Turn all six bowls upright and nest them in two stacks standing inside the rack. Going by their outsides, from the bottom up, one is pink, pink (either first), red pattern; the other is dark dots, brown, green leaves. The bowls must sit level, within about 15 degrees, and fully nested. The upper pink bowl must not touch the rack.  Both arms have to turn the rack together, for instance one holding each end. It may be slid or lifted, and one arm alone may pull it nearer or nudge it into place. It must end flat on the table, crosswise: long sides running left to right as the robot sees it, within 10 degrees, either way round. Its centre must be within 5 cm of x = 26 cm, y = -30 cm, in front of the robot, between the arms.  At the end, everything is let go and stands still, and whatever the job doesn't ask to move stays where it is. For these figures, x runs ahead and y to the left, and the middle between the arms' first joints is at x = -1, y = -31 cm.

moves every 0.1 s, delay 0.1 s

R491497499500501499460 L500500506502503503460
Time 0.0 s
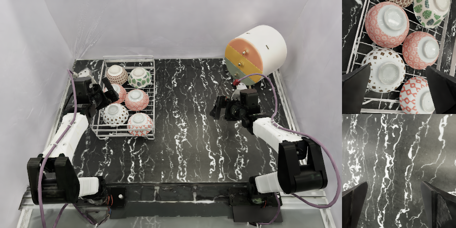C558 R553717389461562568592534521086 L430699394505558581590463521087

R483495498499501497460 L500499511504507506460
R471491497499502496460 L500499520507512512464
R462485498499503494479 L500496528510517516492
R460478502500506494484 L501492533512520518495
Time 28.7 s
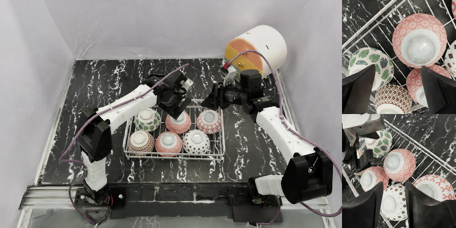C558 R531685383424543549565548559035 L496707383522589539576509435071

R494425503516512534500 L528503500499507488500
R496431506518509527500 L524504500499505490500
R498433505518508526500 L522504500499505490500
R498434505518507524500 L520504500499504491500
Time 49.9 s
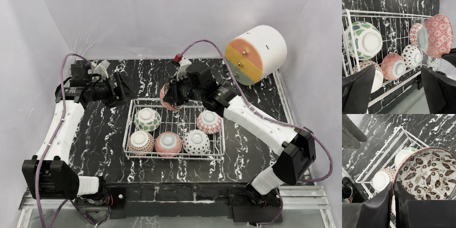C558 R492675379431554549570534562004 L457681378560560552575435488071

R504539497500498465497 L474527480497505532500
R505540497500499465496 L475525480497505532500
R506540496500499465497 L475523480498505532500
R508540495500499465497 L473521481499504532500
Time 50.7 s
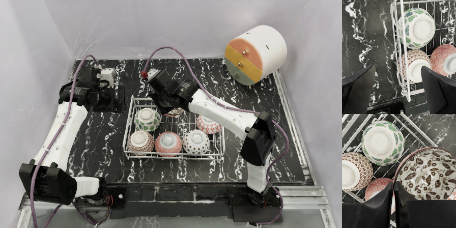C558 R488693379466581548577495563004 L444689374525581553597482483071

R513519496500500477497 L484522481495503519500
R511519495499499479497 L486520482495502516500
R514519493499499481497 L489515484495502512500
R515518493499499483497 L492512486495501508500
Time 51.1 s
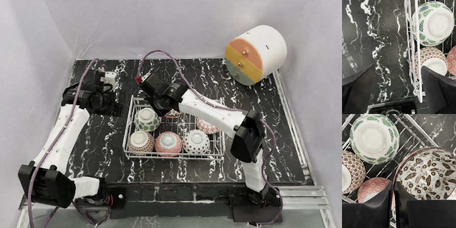C558 R487697379477584549576484563004 L440692372514584553598495481071

R515515495499499485497 L496511487495501505500
R513514495499499485497 L498511486495502503500
R512513495499498486497 L499510486494502503500
R512511495499498487497 L499510486494502502500
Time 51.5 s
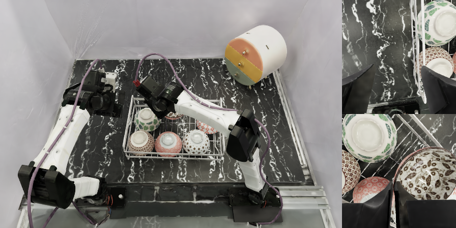C558 R488700380482585550576480562004 L439692372512584553598498481071

R513509494499498488497 L500509488495502502500
R513506494499498490497 L500507491496501501500
R512505495499499490497 L500504494
R512505494499498491497
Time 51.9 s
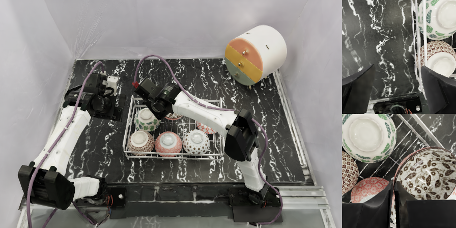C558 R488701379484585550575478562004 L439695369511587549598499480071

R512505494499498491497
R511505494498498491497
R510505495498499493497
R507504497498500495497
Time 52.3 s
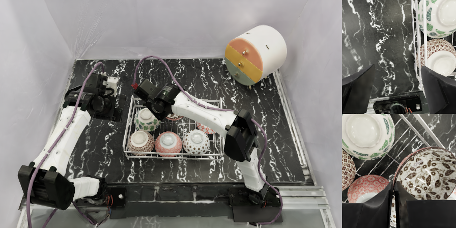C558 R489701378488586549573474564004 L439695368511587549598499480071

R505502499
R502500499
hold
R499499501
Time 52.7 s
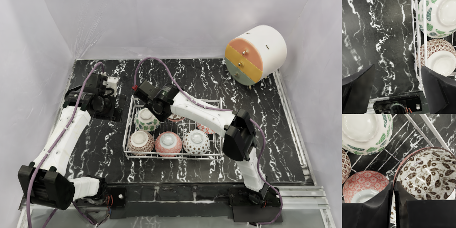C558 R491702378491587548572473564004 L439695368511587549598499480071

R498499501
R498499501
R498499501
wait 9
R498506502500500503497
R497511502500500505497
R497518502499500506497
R499522498498500505497
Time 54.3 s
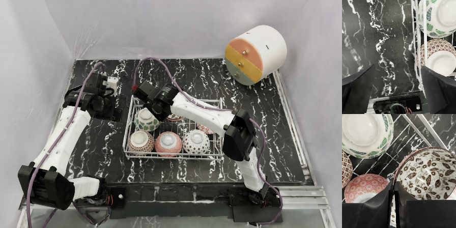C558 R490705378489587549572473564004 L439695368511587549598499480071

R499516497498499506497
R498508498499500507497
R498503498499500506497
R499499498499500506497
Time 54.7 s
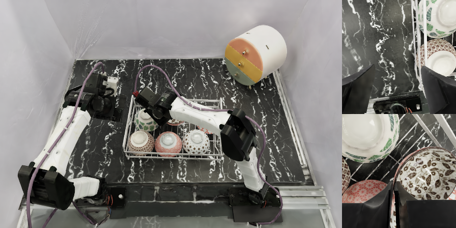C558 R489712378489587548572474565004 L439695368511587549598499480071

R500499497499500505497
R502500496499500504497
R503501495498500504497
R503501495499500504497
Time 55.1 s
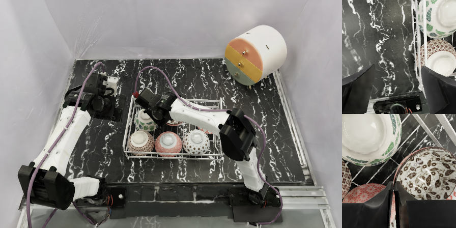C558 R489713378487587548572475564004 L439695368511587549598499480071

R503500495499500504497
R504500495498500503497
R504500494497500503497
R504500494497500502497
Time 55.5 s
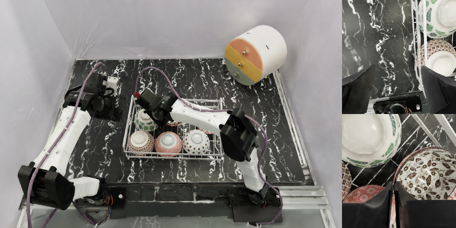C558 R489714379486586549573475564004 L439695368511587549598499480071

R504500494497500502497
R504499494497500502497
R504500494497500502497
R503500494497500502497
R503500495497500501497
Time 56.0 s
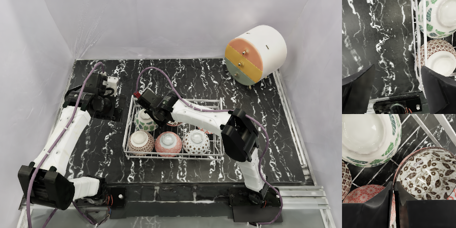C558 R489713378485586549573476564004 L439695368511587549598499480071

R502500496
R501501497
R501501497
R501501497
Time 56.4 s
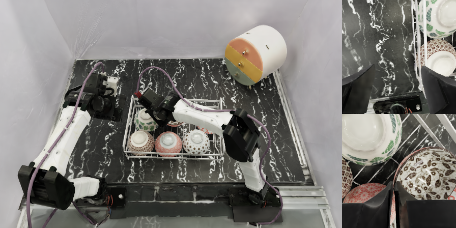C558 R489713378484586548573478564004 L439695368511587549598499480071

R501501497
R501501497
R502501498
R502501498
R501501498
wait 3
R501501500500500499523
R500501500500500500523
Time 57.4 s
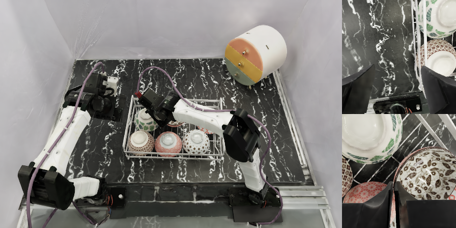C558 R489713377484587547574478564005 L439695368511587549598499480071

R500500501500499500520
R497499505
R495490505503499501500
R493482503503499501500
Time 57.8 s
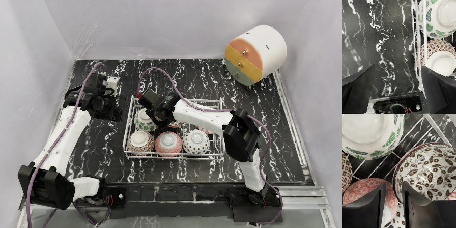C558 R490714376485588545573479565026 L439695368511587549598499480071

R492468502503499501500
R492459501503500501500
R500460501503501508500
R508467500502501514500
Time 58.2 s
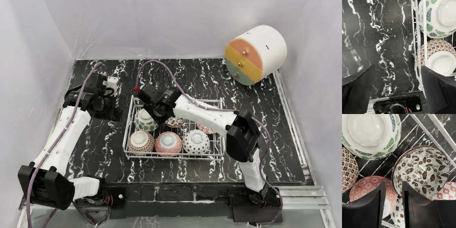C558 R488704377482586547574480564026 L439695368511587549598499480071

R516473499501502519510
R515465504503502526510
R510459512506503531508 L508500498500503500500
R506460514506503533500 L517501496500506500500
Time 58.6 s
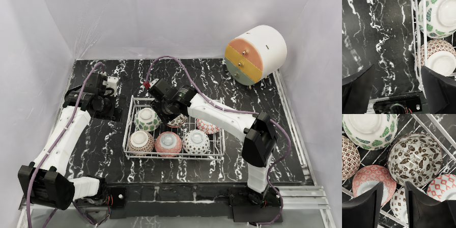C558 R497696375470583547578494562035 L439695368511587549598499480071

R503463513506502533500 L530501492500511500500
R502466513506501533500 L538502490500513500500
R503466513506500532500 L542503488500514500500
R503463513506500533500 L542504488500513500500
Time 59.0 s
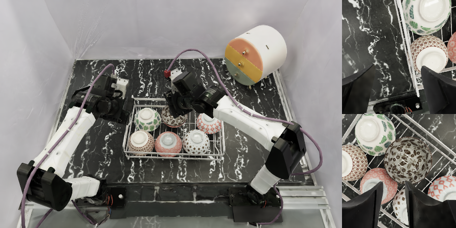C558 R502689377453573550581511558035 L448695366517587547595499467071

R503460513507500533500 L542505489500513500500
R504459513507500533500 L541506490500513500500
R504460512507500533500 L542507490499513500500
R505459511508499533500 L542507491499513500500
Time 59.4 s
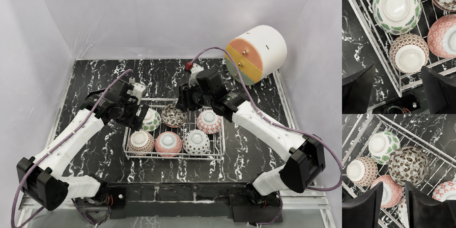C558 R509680380437555555577534554035 L463695362526586544587499450071

R506459511508499533500 L543506491499513500500
R507458510508499533500 L544504492500513500500
R507456510509499533500 L545503493501513499500
R508455509509499533500 L545503494502513499500
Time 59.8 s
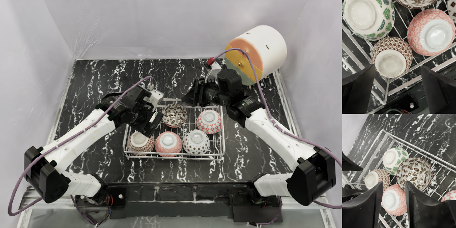C558 R514673382427534559567554552035 L476698357532587537577499436071

R503463506509498525500 L532502497501509499500
R503464505509498523500 L529503498501508499500
R503466504509498521500 L526503499501507499500
R507469504508499520500 L528504497501509498500
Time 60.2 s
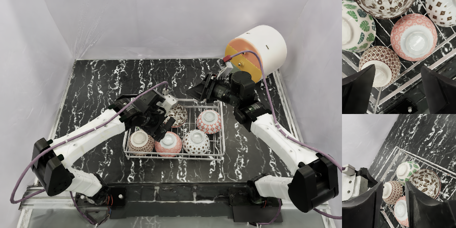C558 R517668384423518561556565552035 L484700356535587534571499430071

R507474504507500515500 L523503497501507499500
R505475502508499514500 L518505499501506499500
R503477501508499512500 L515506500501506499500
R505481502507499511500 L514507500501507499500
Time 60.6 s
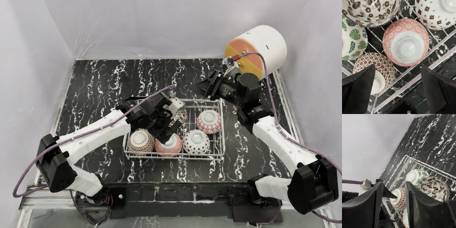C558 R519663385422507562547571552035 L489701355537587533567499426071

R505483502507500510500 L513509499501507499500
R505484502507500509500 L512511497500507500500
R504486501507500509500 L511513496499507500500
R505485502507500508500 L509517494498507501500
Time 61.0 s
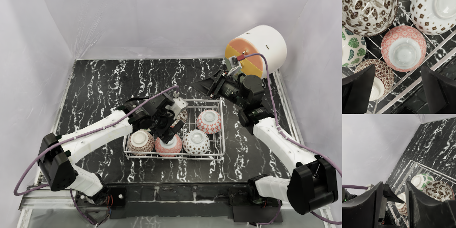C558 R520660385422499562541575552035 L493701355540585533564500423071

R505486502507500507500 L507518494498506502500
R504488501506500505500 L505516494498505502500
R502492501506500504500 L503513494498504502500
R501495501505500502500 L502511495498503502500
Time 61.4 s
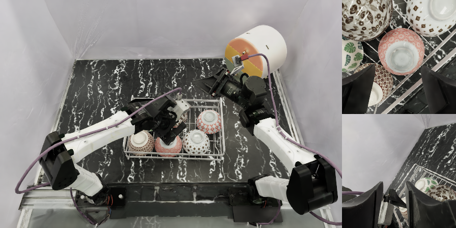C558 R521658385422494562537576553035 L494703355541585533562500421071

R501496501505500502500 L501511495497503502500
R501496501505500501500 L500511495497503502500
R501497501504500501500 L500510495497503502500
R501497501503500501500 L500507496
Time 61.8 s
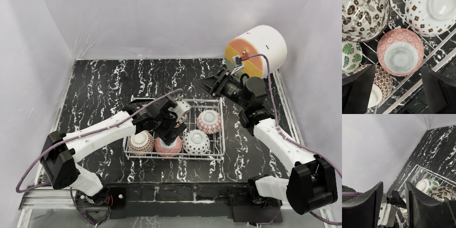C558 R521657385422492562536575555035 L494704355541586531561500420071

L500503498
hold
R500502502
R500504502
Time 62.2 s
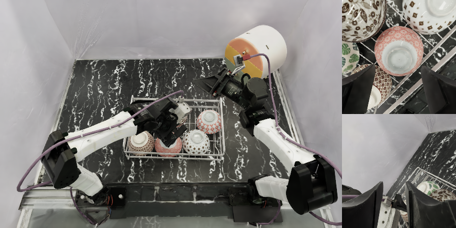C558 R521655385422489561535574558035 L494706354541587529559499419071

R499504502
R499504501
R499504501
R499502500
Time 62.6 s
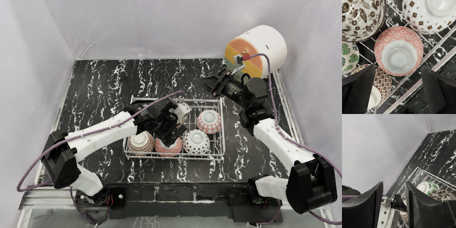C558 R521656385422489561535574558035 L494706354541587529559499419071

R500502500
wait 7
L500505500
L500511500
L500515500
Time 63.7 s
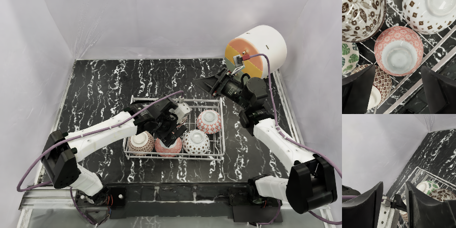C558 R521656385422490561535574557035 L494707354540587528559499419071

L502515501
L503512502
L504509503
L504508503
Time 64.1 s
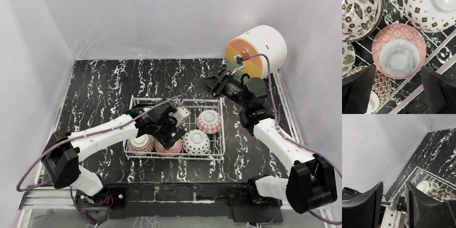C558 R521657385422490561535574557036 L493712353540587528559499419071

L504508503
L503509503
L503510502
L503507502
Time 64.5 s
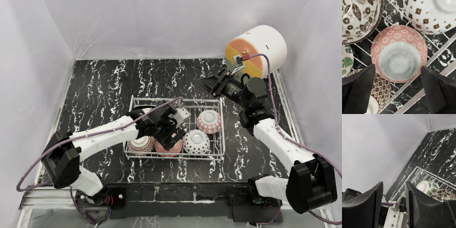C558 R521657385422490561535574557036 L494714353541587529559499419071

L503504502
L502502502
L502502501
L501502501
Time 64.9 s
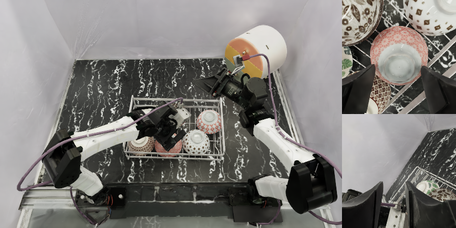C558 R521657385422490561535574557036 L494715354541586529559499419071

L501502501
L500502500
hold
hold
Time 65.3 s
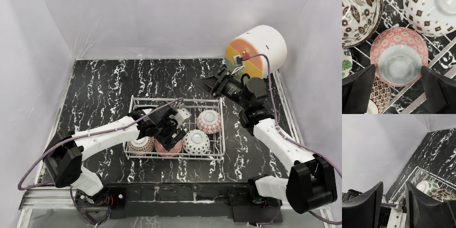C558 R521657385422490561535574557036 L494715354541587529559499419071

hold
hold
L500500500500499500489
L500500500500500500489
L500500500500500500485
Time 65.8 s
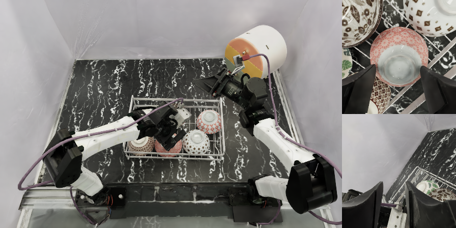C558 R521657385422490561535574557036 L495715354541586529559499419066

L499500500500500500490
L499500500500499501484
L497498498500499501489
L497499498499500501484
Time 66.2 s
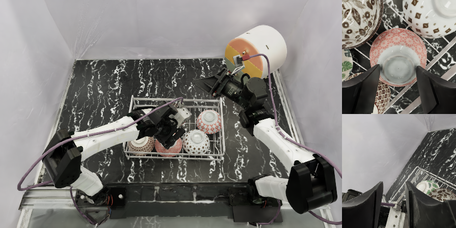C558 R521657385422490561535574557036 L495714354542586530559499419053

L497501497499500502490
L497495497499500502487
L496490498499500502488
L496479497499500502488
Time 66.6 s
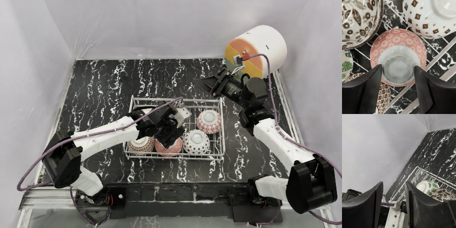C558 R521657385422490561535574557036 L495714354543585530559499419050

L497468497
L499458499
L499453499
L500452499
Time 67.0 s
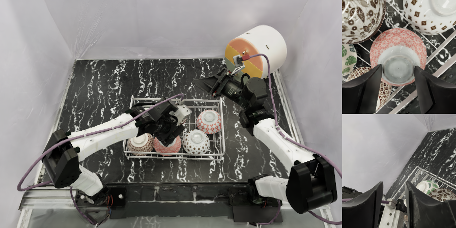C558 R521657385422490561535574557036 L494707354540587529559499420050

L499452499
L499450499
L499448499
L497450499498498497490
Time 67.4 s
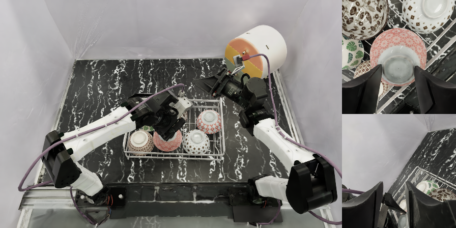C558 R521657385422490561535574557036 L495696354541586529559499419050

L495452499497497494490
L492459500493494488490
L490464502490491482490
L490466505489489477490
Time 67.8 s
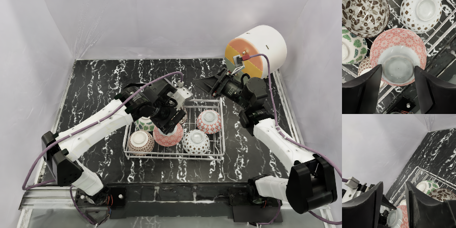C558 R521657385422490561535574557036 L495686355544586528561494421050

L492463505489488473490
L496461504490489470490
L499464506490490469490
L502468509490490468490
